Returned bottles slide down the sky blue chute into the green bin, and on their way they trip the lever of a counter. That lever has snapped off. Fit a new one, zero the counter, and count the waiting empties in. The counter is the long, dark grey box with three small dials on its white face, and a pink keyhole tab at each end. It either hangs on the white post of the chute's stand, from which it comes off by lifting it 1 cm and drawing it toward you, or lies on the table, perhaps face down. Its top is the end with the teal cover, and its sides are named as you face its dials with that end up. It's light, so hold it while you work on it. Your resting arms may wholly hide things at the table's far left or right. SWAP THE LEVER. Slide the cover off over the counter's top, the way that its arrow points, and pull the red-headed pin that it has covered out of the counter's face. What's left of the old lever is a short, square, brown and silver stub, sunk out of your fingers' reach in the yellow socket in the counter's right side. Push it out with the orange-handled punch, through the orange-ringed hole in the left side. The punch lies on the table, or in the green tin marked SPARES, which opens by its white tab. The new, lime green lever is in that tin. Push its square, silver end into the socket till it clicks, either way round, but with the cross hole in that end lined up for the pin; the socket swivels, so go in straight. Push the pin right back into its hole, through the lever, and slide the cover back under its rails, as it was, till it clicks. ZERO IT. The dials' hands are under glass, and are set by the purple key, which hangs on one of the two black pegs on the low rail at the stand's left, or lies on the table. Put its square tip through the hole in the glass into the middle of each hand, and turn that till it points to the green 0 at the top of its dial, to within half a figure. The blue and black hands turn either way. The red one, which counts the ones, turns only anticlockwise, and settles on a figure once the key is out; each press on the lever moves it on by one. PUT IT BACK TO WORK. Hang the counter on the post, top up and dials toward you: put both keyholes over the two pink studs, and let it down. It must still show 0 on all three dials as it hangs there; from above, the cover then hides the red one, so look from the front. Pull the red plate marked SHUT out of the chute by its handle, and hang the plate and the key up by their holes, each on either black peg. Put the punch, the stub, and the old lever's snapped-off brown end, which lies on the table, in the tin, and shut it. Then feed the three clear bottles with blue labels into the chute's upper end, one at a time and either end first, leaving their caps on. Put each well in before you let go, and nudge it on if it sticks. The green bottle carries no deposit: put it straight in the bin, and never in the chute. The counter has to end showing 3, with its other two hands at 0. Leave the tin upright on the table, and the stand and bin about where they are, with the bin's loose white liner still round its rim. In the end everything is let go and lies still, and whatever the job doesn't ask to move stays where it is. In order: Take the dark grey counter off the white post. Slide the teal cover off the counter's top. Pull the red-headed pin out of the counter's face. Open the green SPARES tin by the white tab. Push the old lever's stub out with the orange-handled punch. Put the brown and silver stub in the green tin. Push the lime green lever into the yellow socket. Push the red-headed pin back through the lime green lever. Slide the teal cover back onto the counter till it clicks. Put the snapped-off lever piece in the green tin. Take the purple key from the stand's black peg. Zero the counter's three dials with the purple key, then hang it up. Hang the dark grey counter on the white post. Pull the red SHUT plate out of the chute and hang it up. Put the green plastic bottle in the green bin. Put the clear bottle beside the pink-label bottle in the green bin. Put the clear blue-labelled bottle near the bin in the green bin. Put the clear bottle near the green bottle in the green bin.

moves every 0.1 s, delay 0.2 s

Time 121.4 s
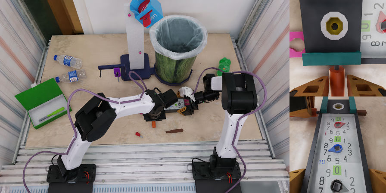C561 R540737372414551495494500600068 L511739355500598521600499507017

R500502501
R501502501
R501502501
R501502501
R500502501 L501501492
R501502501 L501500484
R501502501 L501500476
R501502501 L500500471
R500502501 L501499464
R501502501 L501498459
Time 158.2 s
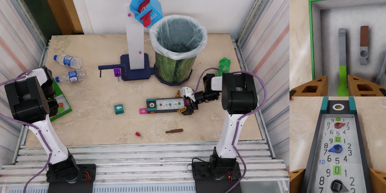C561 R540737372413550496494498600068 L386738357481593467446518582018

R502502500 L499507501
R502502500 L499507501
R502502500 L499507501
R502502500 L499507501
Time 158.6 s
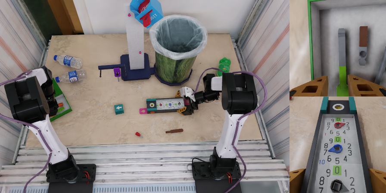C561 R540737372413550496494498600068 L386738357481593468445517582018

R502502500 L499507501
R502502500 L499506501
R502502500 L499507501
R502502500 L499507501
R502502500 L499507501
R502502500 L499509501
R502502500 L499510501
R502502500 L498511501
R502502500 L498510501
R502502500 L498510501
R502502500 L499510501
R502502500 L499511501
R502502500 L499510501
R502502500 L499510501
R502502500 L499510501
R502502500 L499510501
R502502500 L499510501
R502502500 L499510501
R502502500 L499510501
R502502500 L499510501
R502502500 L499510500
R502502500 L499510500
R502502500 L499510500501499498495
R502502500 L500510499500499498495
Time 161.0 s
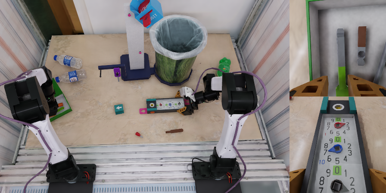C561 R540737372413550496494498600068 L385738358480593468445516582018

R502502500 L501507500500500498492
R502502500 L502505502500501498493
R502502500 L503503502500501498495
R502502500 L503503501500501498495
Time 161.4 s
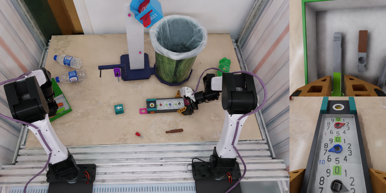C561 R540737372413550496494498600068 L384740357481593468444516581009

R502502500 L503503501500501498495
R502502500 L503503501500501498495
R502502500 L503502501500501499505
R502502500 L503502501
R502502500 L503502501
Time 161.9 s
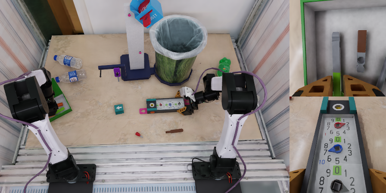C561 R540737372413550496494498600068 L384740357481593468444516582008

R502502500 L502502501
R502502500 L502502501
R502502500 L502502501
R502502500 L502502501
R502502500 L502502501
R502502500 L502502501
R502502500 L503502501
R502502500 L503502501
R502502500 L502502501
R502502500 L502502501
R501493500 L504488496498500498500
R501483500 L506474492496500497500
R495477505508499498490 L516461493499500493500
R490471509515498499490 L525449495502499488500
R474462509526496502490 L539433497509498483500
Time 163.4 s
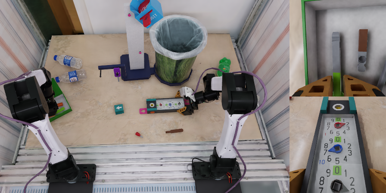C561 R540737372414550496494497600068 L385740357483593468445518581008

R459455508532494506490 L552419497514498478500
R449450505537492510490 L560412498520497474500
R445444506539491514490 L565412500522497471500
R446439506540490517490 L566417500522498469500
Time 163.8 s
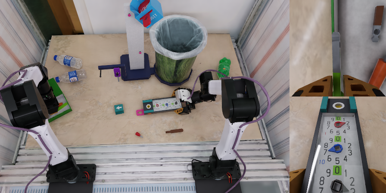C561 R534733370417555502486476596068 L394728357500597476445520581008

R444433506541489520490 L566420500522498467500
R442427504541488522490 L566421499522499466500
R441421502542487524490 L566421497522499465500
R441417499543487525490 L564420495522500465500
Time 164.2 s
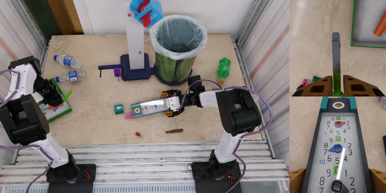C561 R519729367415552511478447581068 L410709360528596499447516583008

R441414497544488526490 L563419494522501464500
R443416491543488526490 L563420492522502464500
R444417488542488527490 L562422490521503463500
R450425485537488525490 L563429484519505463500
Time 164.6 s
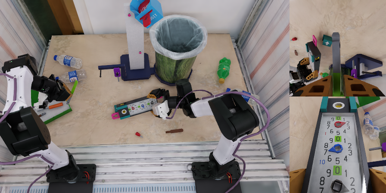C561 R504721365410539517477421557068 L426693361556581517451516586008

R456434483532489523490 L562437478517507463500
R467448485524490519490 L558454472512509466500
R474456487520492516490 L552464472511510470500
R483459492515493514490 L541475476510509478500
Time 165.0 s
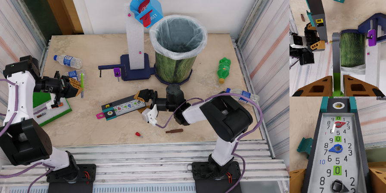C561 R490711360404523518484406531068 L442679359580556524461517590008

R488459494513493513490 L531482481510507485500
R491459495511493513490 L520486486510504490500
R492460495510493512490 L513489489510502493500
R492461494509493512490 L509486492509501495500
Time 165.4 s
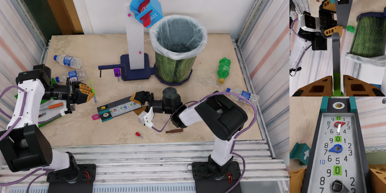C561 R486711359404519519485404524068 L453679353591539518472523593008

R492462494509492512490 L508483493508501496500
R492463493508492512490 L507479494507501496500
R493467493507492510490 L507479493506501496500
R493471494506493509490 L507479492506501497500
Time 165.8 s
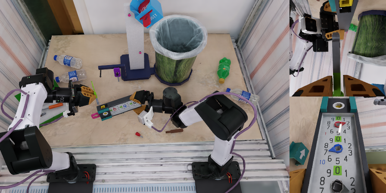C561 R486709359403517520488403522068 L454681352591536518473521594008

R495477496504495507490 L507480492506501497500
R496482498503497505490 L506482493505500497500
R498489499502499502490 L504487496502500498500
R500495500 L501494499
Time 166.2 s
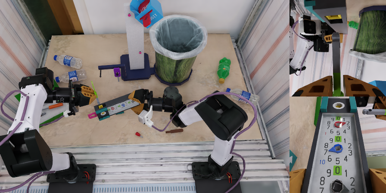C561 R485703358401509515493402517068 L455678351592534519474517595008

R501497501 L500498501
hold
R500502501
R500504501
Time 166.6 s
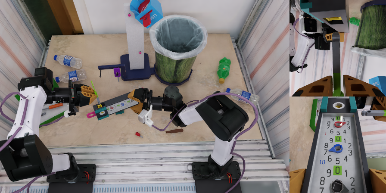C561 R484701357401507513495401515068 L455676350593532519474516595008

R500504501
R501504502
R501504502
R501503502
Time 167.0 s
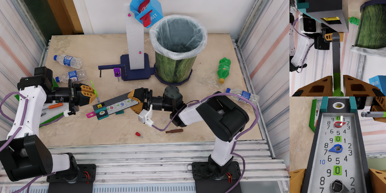C561 R484700357401507513495401515068 L455675351593532520474516595008

R501502502
hold
hold
hold
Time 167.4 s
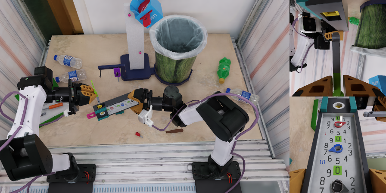C561 R484701357401508513494402516068 L455676351593532520474516595008

hold
hold
hold
L499501500500497500500
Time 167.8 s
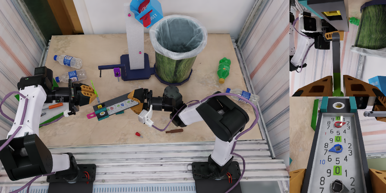C561 R484701357401508513494401516068 L455676351593532519474517595008

L497501499500494500500
L497502499500492501500
L497502498501492501500
L497503501502494502500
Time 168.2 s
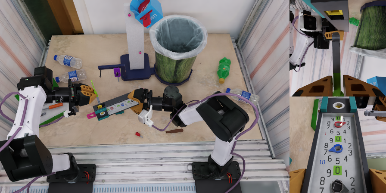C561 R484701357401508513494401516068 L456675350592532520472520594008

L496505504502496502500
L496507504503497502500
L496507503503498502500
L497507503503498502500
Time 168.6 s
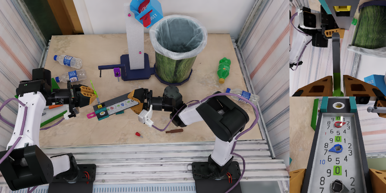C561 R484701357401508514494401516068 L456674349592532524469521593008

L497505502503498502500
L497503502503499502500
L498501501503499502500
hold
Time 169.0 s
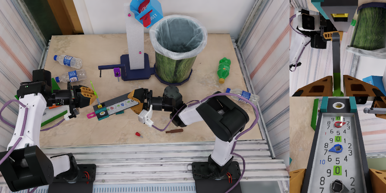C561 R484701357401508514494401516068 L455676350591532525467520592008

hold
hold
hold
hold
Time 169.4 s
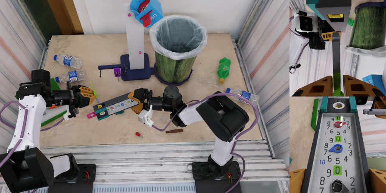C561 R484701357401508514494401516068 L455676350590533527466518593008

hold
L500501500
L501502499
L501503499
L501503499
L500501500
L500501500
hold
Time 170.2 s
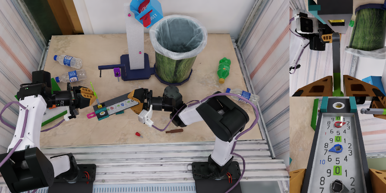C561 R484701357401508514494401516068 L455677350591533526466519592008

L501502500
L501502500
hold
L501501500
L501501500
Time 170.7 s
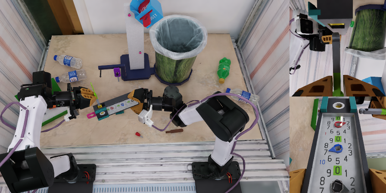C561 R484701357401508514494401516068 L455678350591533526466519592008

L501502499
hold
L501501499
L501501500
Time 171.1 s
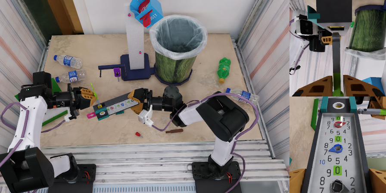C561 R484701357401508514494401516068 L455679349590533526466519592008

L501502500
hold
L501502499
hold
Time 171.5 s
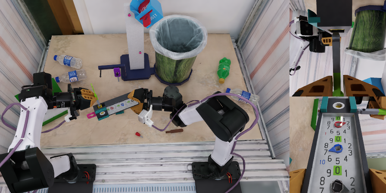C561 R484701357401508514494401516068 L455679349590533527466519592008

L501502499
hold
L501501500
L501501500
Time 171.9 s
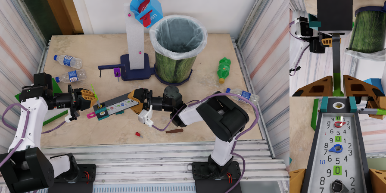C561 R484701357401508514494401516068 L455680349590533526466519592008

L501502500
L501502499
hold
hold
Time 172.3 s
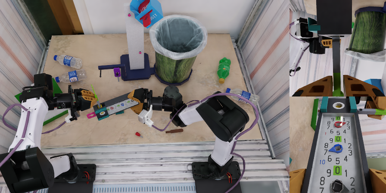C561 R484701357401508514494401516068 L455681349590533527466519592008

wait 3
L501504499
L501508499
L501510499
L501511499
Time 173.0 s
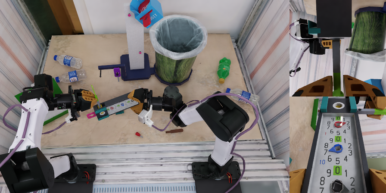C561 R484701357401508514494401516068 L455682349590533527466518592008

L501510499
L501511498
L501511498
L501511499
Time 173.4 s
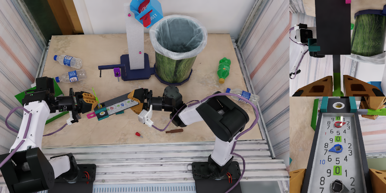C561 R484701357401508513494401516068 L455685348590533527466518592008

L501511499
L501511499
L501510499
L501509499
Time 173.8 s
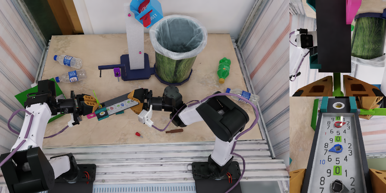C561 R484701357401508513494401516068 L455689348590533527466518592008

L501509499
L501510498
L501510498
L501509499
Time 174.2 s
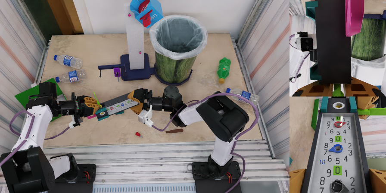C561 R484701357401508513494401516068 L455691347591533527466518592008

L501508499
R499497500 L501506499
R499497500 L500505499
R499496500 L500505499
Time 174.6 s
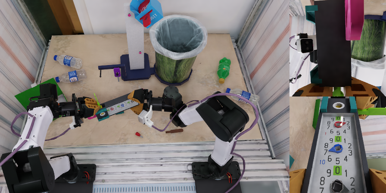C561 R484702357401509513493402516068 L455692347591532528466517592008

R500496501 L501505499
R500497501 L501505499
R500496501 L500505499
R499496500 L500504499
R499496500 L500504500
R499496501 L500504500
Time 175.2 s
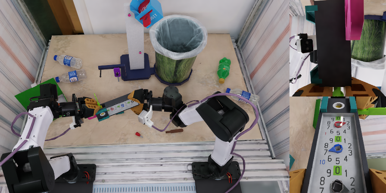C561 R484702357401509513493402517068 L455693347591532528466517592008

R500496501 L500503500
R499496501 L500504500
R499496501 L500503500
R499496500 L500503500
R499496501 L500503500
R499496501 L500502499
R500496501 L500502499
R500496501 L500502499
R499496501 L500502499
R499496500
R499496501
R500496501
R500496501
R499496501
R499496500
R499496501 L500501499
R500496501 L500500499
R500496501 L500500499499500500517
R499496500 L500500499499500500517
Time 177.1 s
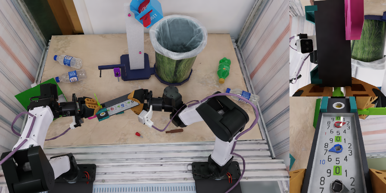C561 R484702357401510514493402517068 L456693347591532527466517592008

R499496500 L500500499499500500512
R500496503
R500496503
R500496503
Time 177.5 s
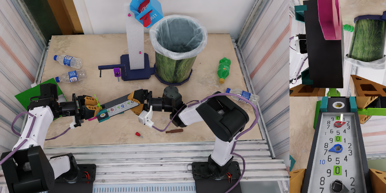C561 R484702356401509512493402517068 L455693347591532528466516593024

R500496502 L497498492498502500500
R500496503 L493497485498504500500
R500496503 L487493485498503499500
R500496503 L481490486
R511510505493501496490 L480489491503501501500
R520525504484500490490 L482490494509502502500
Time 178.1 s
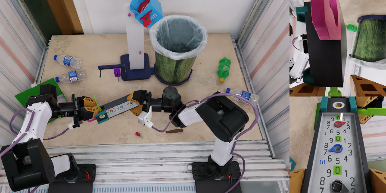C561 R483702355401510511493402518068 L454693346592531524469517594024

R533537503475499485490 L491493496517506503500
R543547498466498480490 L497494498523509501500
R545560486458495477490 L506492502531511498500
R545571474451492476490 L511492504536513495500
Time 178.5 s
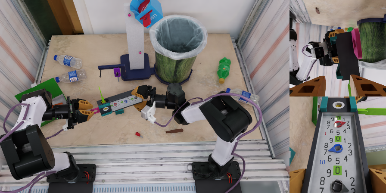C561 R490701363402511519494403525068 L449695343591534522473509596024

R544573465446491477490 L516493503539513494500
R543568459444491480490 L517493505541513492500
R541556454444492484490 L517491508543512491500
R539547449443492488490 L516490512545511490500
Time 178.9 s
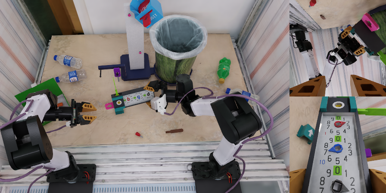C561 R503710370407530520485417554068 L453700341594532513492483598024

R538540447442493491490 L516491513545511490500
R536535447441494494490 L516491513545510489500
R535532449442496496490 L516491513545510489500
R535531451441498498490 L516491512545510488500
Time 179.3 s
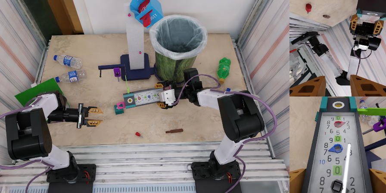C561 R515716374412546516483440578068 L458703339596526504510451587024

R531527451445498500490 L516492512545510488505
R526521451450498502490 L515492513545509488505
R518519452457497504490 L515492514545509488500
R513520453462496505490 L516492514545509487500
